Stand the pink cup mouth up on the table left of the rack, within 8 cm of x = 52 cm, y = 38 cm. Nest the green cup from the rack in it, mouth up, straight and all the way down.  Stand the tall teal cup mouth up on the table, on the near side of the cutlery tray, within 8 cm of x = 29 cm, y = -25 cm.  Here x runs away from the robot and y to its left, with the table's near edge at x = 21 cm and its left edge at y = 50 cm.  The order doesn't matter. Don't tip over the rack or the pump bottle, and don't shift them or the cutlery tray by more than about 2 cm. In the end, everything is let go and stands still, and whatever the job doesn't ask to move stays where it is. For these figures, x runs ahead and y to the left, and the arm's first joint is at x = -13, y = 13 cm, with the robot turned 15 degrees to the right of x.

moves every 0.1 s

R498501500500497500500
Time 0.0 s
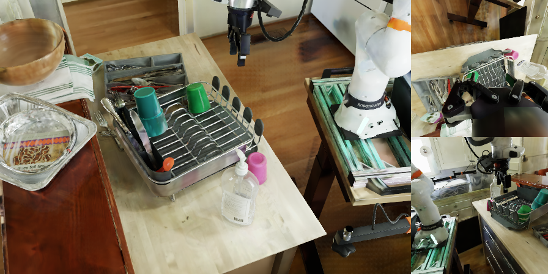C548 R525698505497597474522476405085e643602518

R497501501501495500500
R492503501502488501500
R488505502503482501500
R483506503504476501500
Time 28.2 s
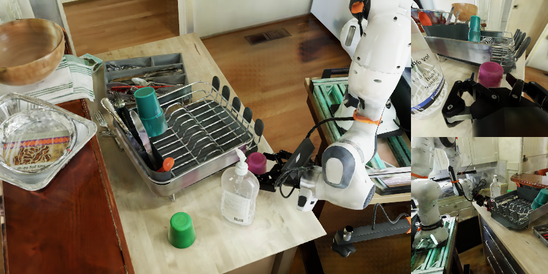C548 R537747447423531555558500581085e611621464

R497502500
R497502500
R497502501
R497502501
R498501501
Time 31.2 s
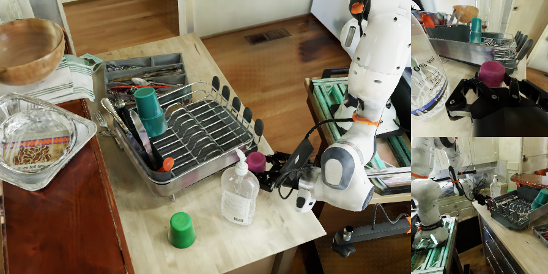C548 R535745446422530555558500582067e611621465

R510447494
R515435496
R517425498500502500490
R518419501
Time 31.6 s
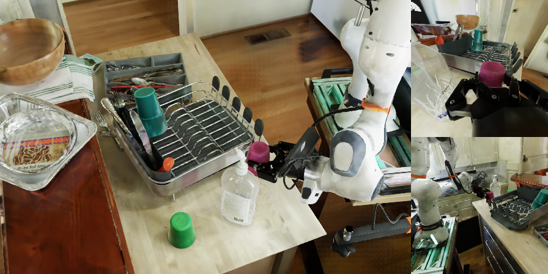C548 R536728443422530555558500582067e616613474

R513417504501503500490
R508418506
R497422508501503499490
R488425508501503499490
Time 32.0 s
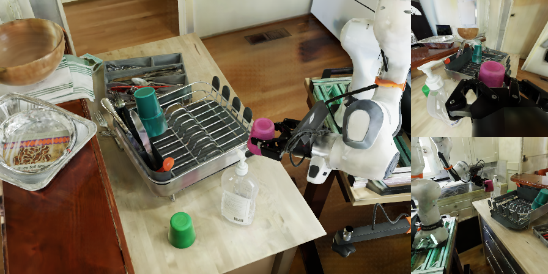C548 R536703443423529556559500581067e623606488

R474433507501503499490
R462438505501504499490
R455452501502504499490
R452463496502503500490
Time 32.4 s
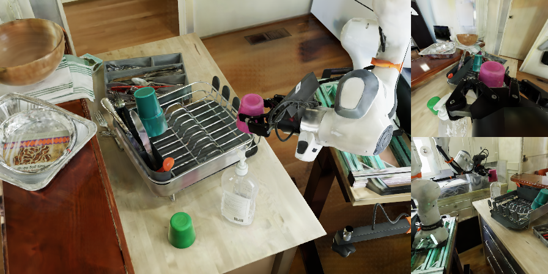C548 R528687445424530558561500579067e626603496

R453473492
R464485489
R462493484
R457496480
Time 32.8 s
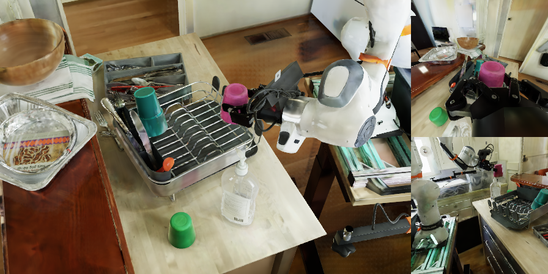C548 R516678445425530560562499578067e623604495

R450496478
R458498481
R456501478
R454504475
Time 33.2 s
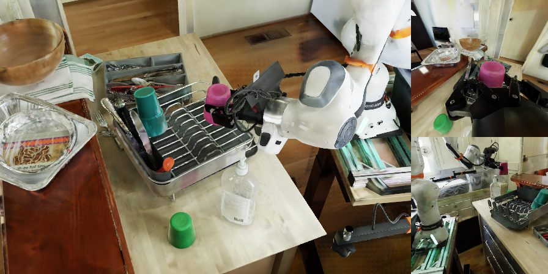C548 R506677443426530560562499578067e619606491

R449504472
R457505475
R456508473
R455511470
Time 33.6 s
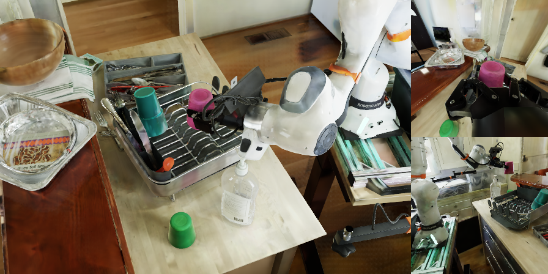C548 R496677439426530560562499578067e613609485

R452512466
R459511471
R459515468
R459518465
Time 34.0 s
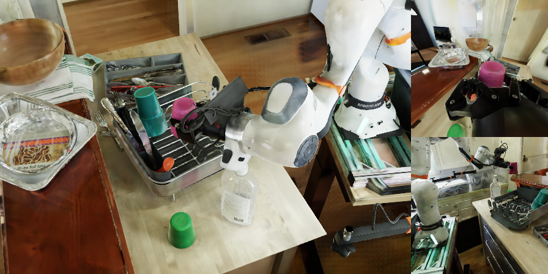C548 R485679432426530560562499578067e606615477

R456520461
R463518467
R466522465
R468526462
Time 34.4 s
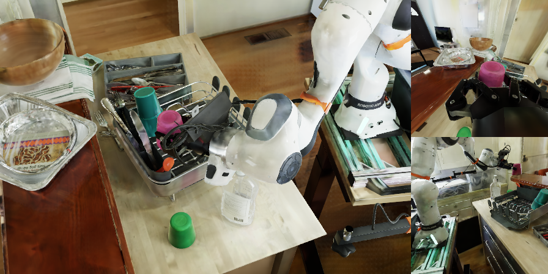C548 R476684425425529560562499578067e600623470

R467529457
R473526464
R478531463
R483535462498500499490
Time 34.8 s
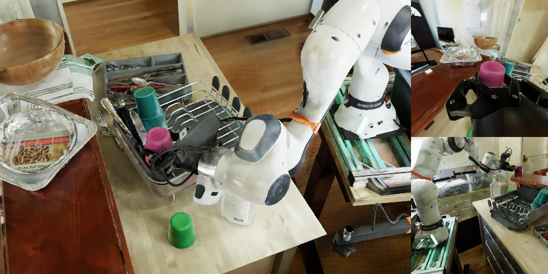C548 R470689418424528559561498579067e595631463

R486539458
R490533465
R498535465
R505538466
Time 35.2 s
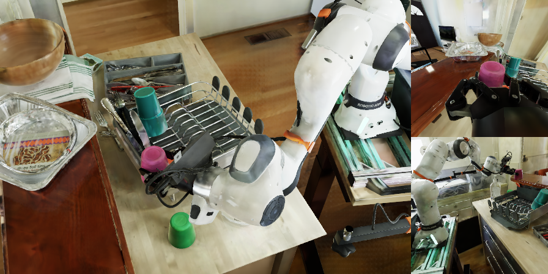C548 R468698409423529557560499580067e592641457

R511541464
R511534471
R517534475499502500490
R522535478
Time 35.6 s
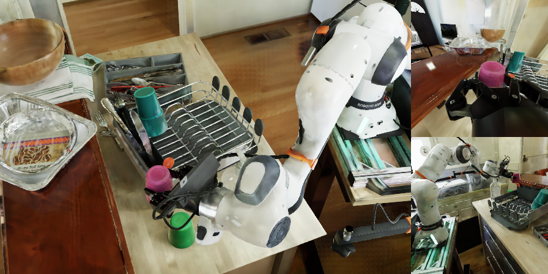C548 R471707401423529556558498581067e591647453

R526536480497502500490
R524531483497503501490
R522529487498503501490
R520527491498503501490
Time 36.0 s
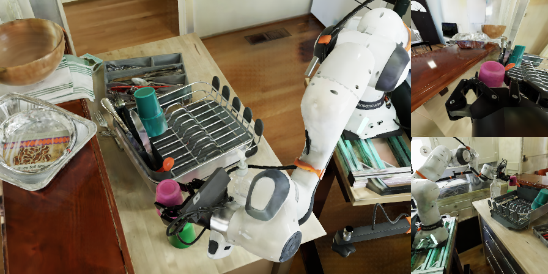C548 R476713397422530555557498582067e593650450

R518525494498503501490
R517523496498503501490
R516521497498504501490
R515519498498504500490
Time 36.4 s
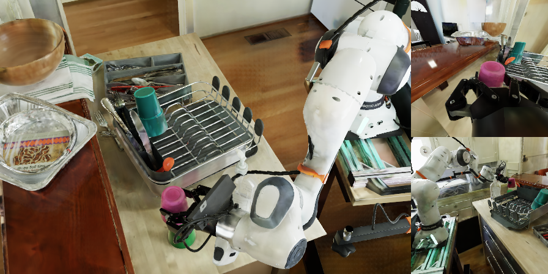C548 R479718395422530555557498582067e593652449

R514517498498503500490
R512517498498503500490
R511517499498503501490
R511518499498503501490
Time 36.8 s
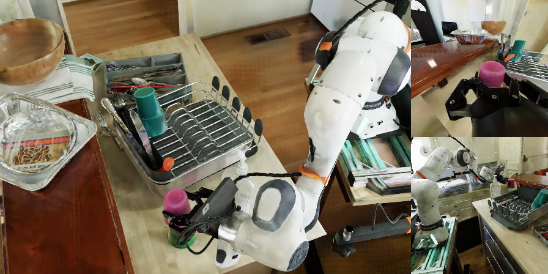C548 R480720395422530555557498582067e594652449

R510516499498503501490
R509514499498503501490
R508512499498503501490
R508510499499503501490
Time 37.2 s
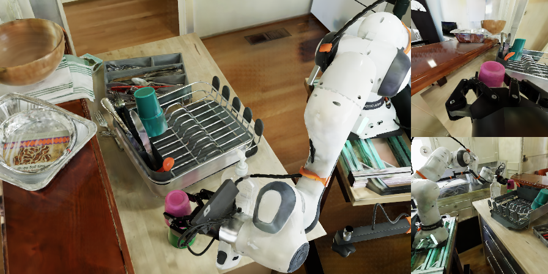C548 R481722395422530555558499582067e594653448

R508510499499503500490
R508510499499503500490
R507508499
R504505498
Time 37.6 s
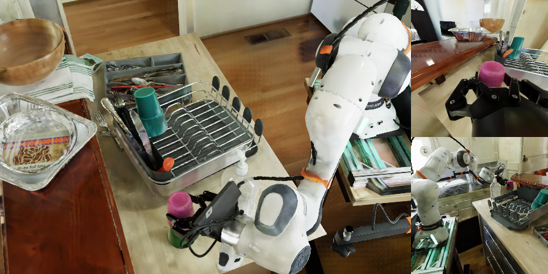C548 R483724395423530556559499581067e594653448

R501502498
R499500498
R498499499
R498499500
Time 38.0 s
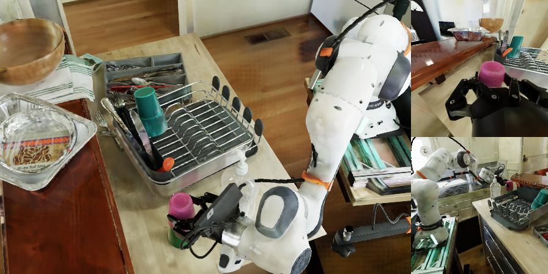C548 R483724394424530557560500580067e594655447

hold
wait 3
R499503501
R499504501
R499510500
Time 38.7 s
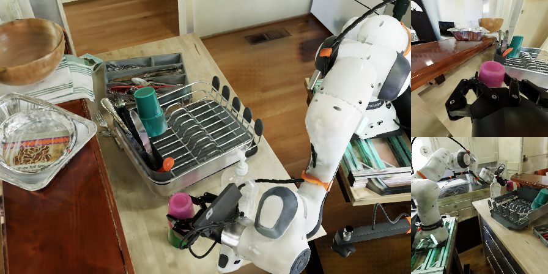C548 R483725395424530557560500580067e594655447

R499514500
R499519499
R499523499
R499527498
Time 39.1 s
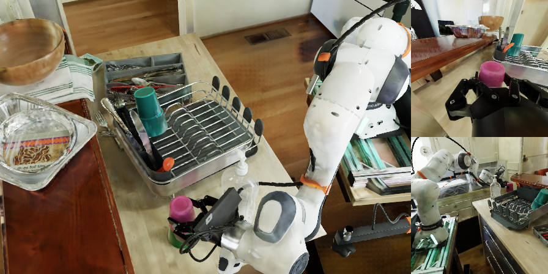C548 R483729395424530558560498580067e594657446

R498527498
R497522497
R497519496
R496516495
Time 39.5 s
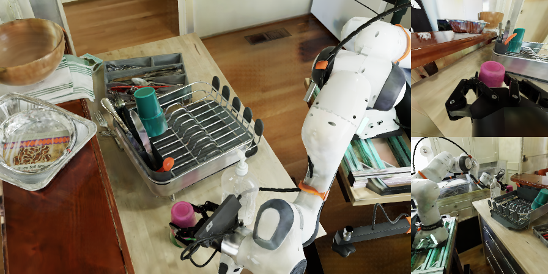C548 R484736396425530559561498579067e593662445

R496514495497499501490
R496513496497499501490
R496512496
R496512496
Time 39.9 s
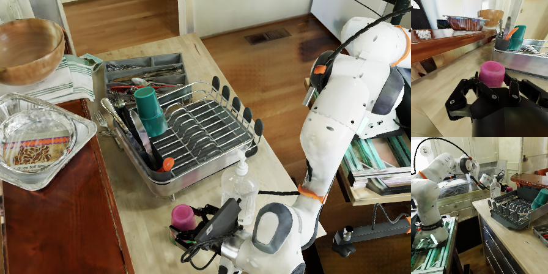C548 R484740396425530559561498579067e593664445

R496511496
R496510496
R496509496
R497507496
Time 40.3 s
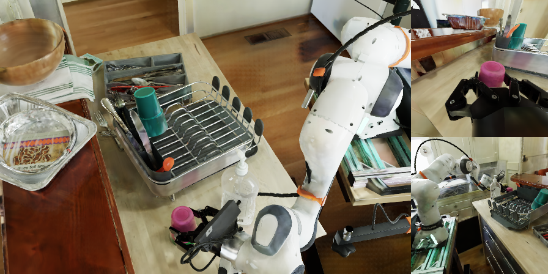C548 R483741396425530559561499579067e592666444

R497507496
R497507497
R498507497
R498507497
R498507497
R498507497
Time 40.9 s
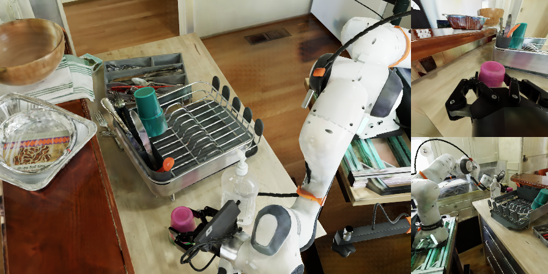C548 R483741395425530558561499579067e592666444

R499507497
R500507498
R500507498
R500506498
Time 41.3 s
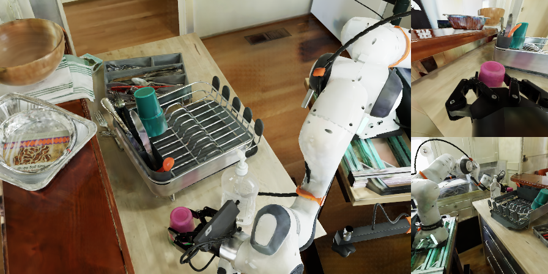C548 R482741395424530558561500580067e592666445

R501506498
R501506499
R501506499
R501506499
R501506499
R501506499
R501504499
R501502499
R501496499
R501491499
R502487498498499497490
R503483497497499495490
R505482496494499490490
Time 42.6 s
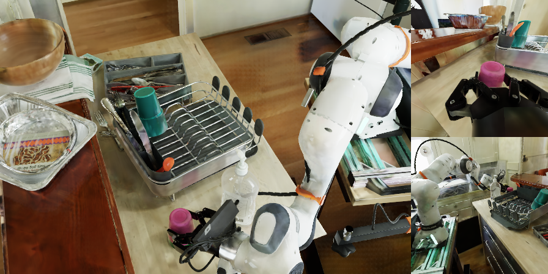C548 R482741394424532556560501580067e592665445

R506481497492499486490
R508481497490499482490
R510482497488499479490
R512483497487499477490
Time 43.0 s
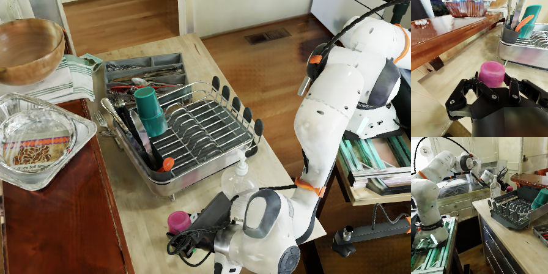C548 R482741390431552550560503580067e589660448

R513485497487498476490
R514486496487498476490
R515488496488497477490
R516490495488497477490
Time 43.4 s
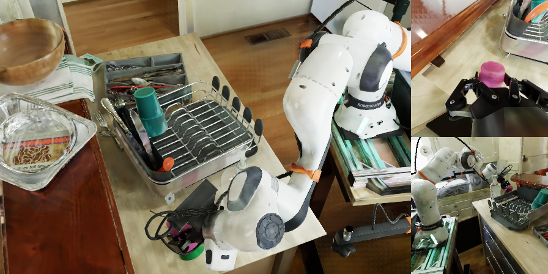C548 R484740387445574540562503579067e585654454

R517491494487496477490
R517493492487496477490
R516493491487496478490
R516494490487496478490
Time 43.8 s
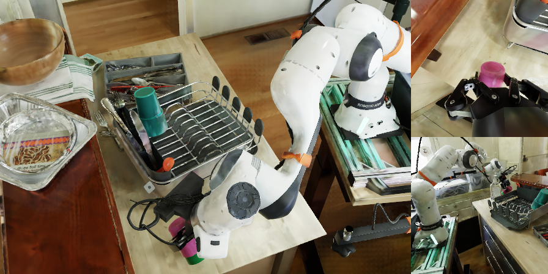C548 R486742385461588528562502578067e581652459

R516496488487495478490
R516499486486495478490
R515503483485494478490
R513509484486494480490
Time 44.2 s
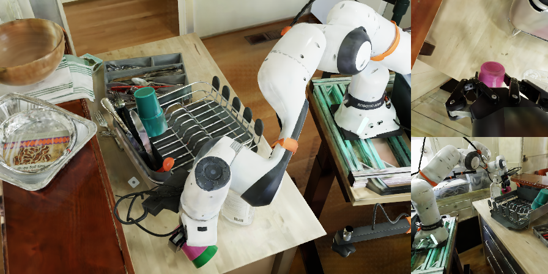C548 R489743383482597513563501578067e576653464

R511513485488494482490
R507515489492495487490
R504515491495495491490
R504512493497494494490
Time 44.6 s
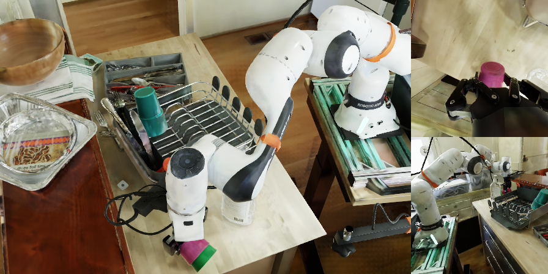C548 R489748381495600502563502578067e571659467

R507513494499494496490
R509513495500494497490
R510513496501495497490
R510514496501494497490
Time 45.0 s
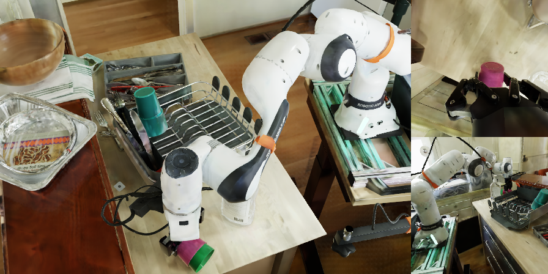C548 R487751382496600500563502578067e570662467

R511514495501494498490
R511514495501494498490
R512513495501494498490
R512511495501494498490
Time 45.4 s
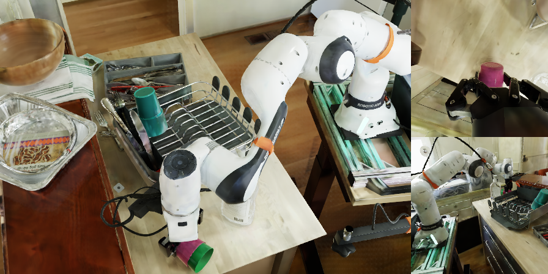C548 R486753382497600500563502578067e570663467

R512511495501494498490
R513511495501494498490
R513511495501494498490
R513510494502494498490
R513510494502494498490
R513510494502494498490
R514509494502495498490
R514509494502495498490
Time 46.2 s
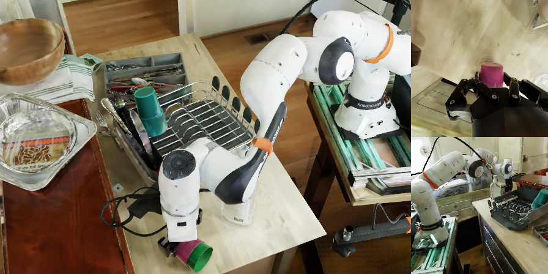C548 R486753382497600500563502578067e570664467

R514508494502495498490
R514508494502495498490
R514508494502495498490
R514508494502495498490
R515508494502495498518
R515508494502495498518
R515508494502495498518
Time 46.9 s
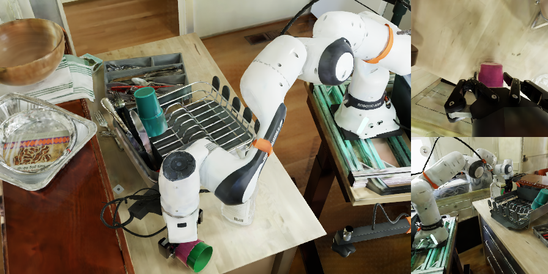C548 R487755382498600500563502578077e570664466

R513505494501495498512
R509497495501495499500
R503491497501496500500
R500490500
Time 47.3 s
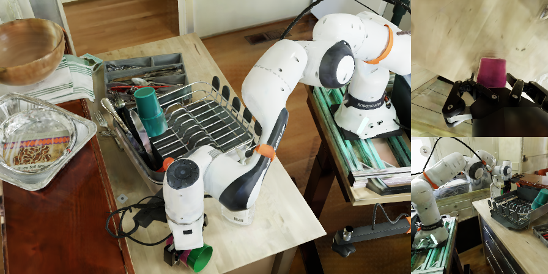C548 R489758380499600500560501580084e570666465

R499492503
R500494505
R501496505
R502497504
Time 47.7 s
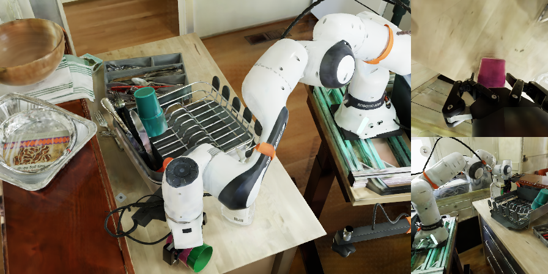C548 R489756380499600500559500581084e570666465

R501498503
R501500502
hold
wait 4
R501500501501500503500
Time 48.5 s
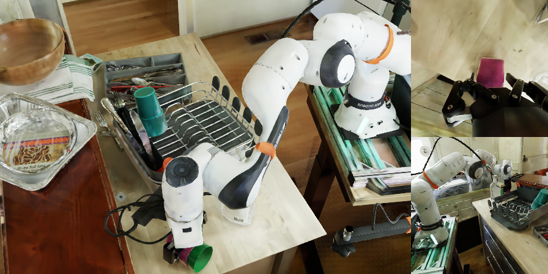C548 R489755381499600501559500581084e570665465

R501499501503500505500
R501496499506501510500
R500494497509502514500
R500493496511502518500
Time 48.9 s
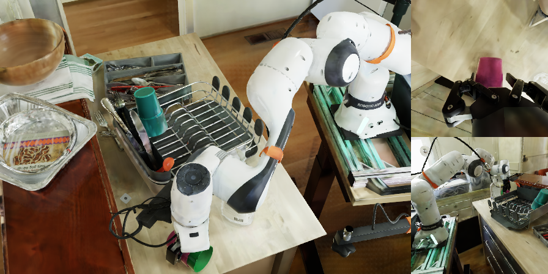C548 R490755381491599509558498581084e573663463

R500493496513502521500
R500494497513502522500
R499495497513502522500
R499496498513502522500
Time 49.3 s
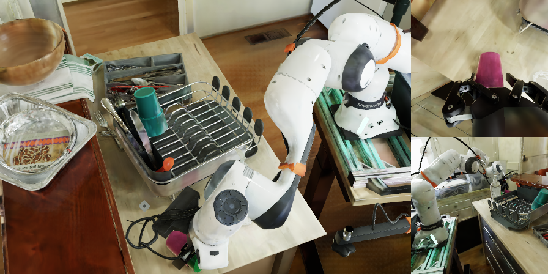C548 R491753380470593524558498581084e579660457

R498496499513502522500
R499497500514502522500
R500497500514502521500
R500500499513503520500
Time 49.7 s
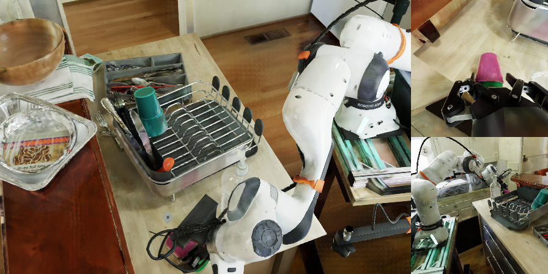C548 R491750380452579537559498581084e586661451

R499504498513503520500
R497507497512502519500
R496509495511502518500
R495510493508502515500
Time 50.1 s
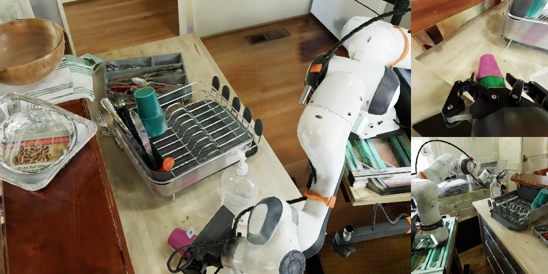C548 R492750381440566546559497580084e591666446

R495509493505502512500
R494507493502501508500
R494506494500501505500
R494504495499501503500
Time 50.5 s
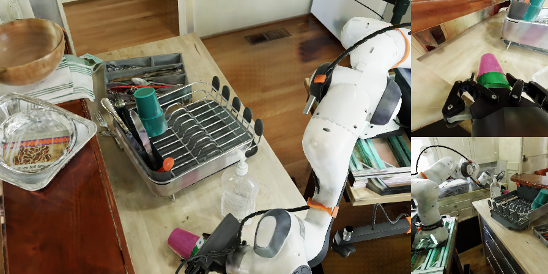C548 R492751380435558550560498580084e593672443

R495504496498502502500
R497505496
R498506496
R498504496
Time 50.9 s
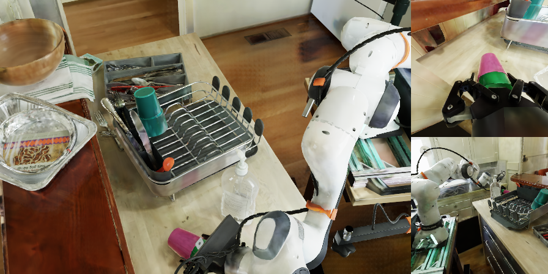C548 R491752380435557550560499580084e593674443

R498500496
R499497497
R499497498
hold
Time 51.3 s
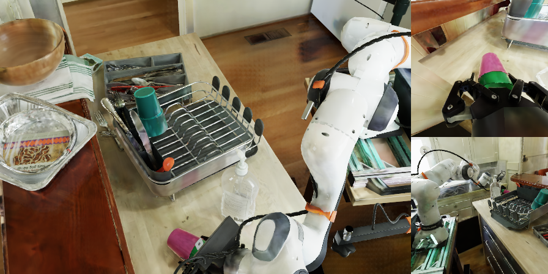C548 R491752379435557550561500579084e593676442

hold
R502501501
R502501502
R502501502
R502501502
R502501502
R502501502
R502501501
hold
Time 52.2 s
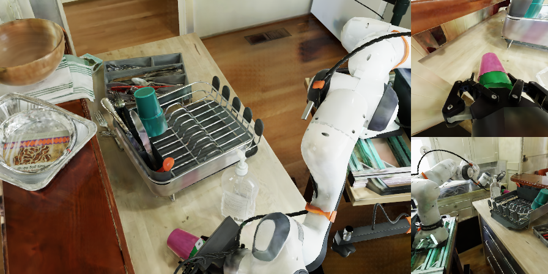C548 R491753379435557550561500579084e593676442

hold
hold
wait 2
R500498500500499500460
R500498500500499500460
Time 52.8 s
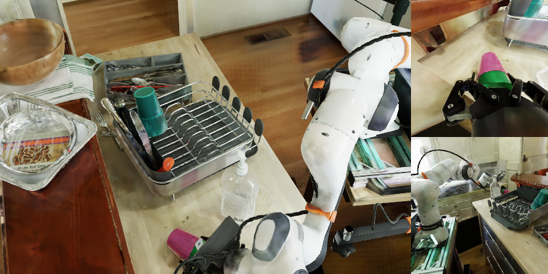C548 R491753379435557550561500579079e593676442

R500498500500499500460
R500499499500499500460
R499499498500499500460
R499500498500499500460
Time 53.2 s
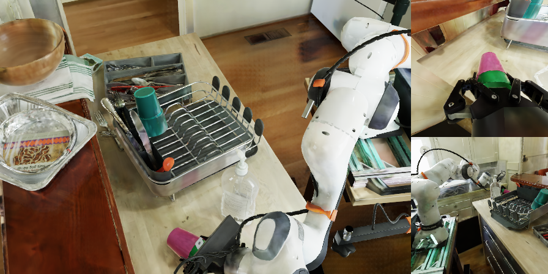C548 R491752379435557550561500579076e593675443

R499500498
R499501499
R499500499
hold
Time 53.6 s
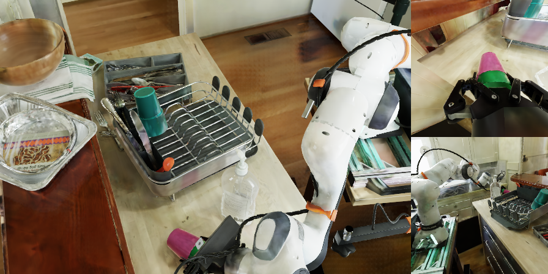C548 R491753379435557550561500579076e593675443

R499497500
R499495500
R498490500
R498487500499500499490
R498487502497500496490
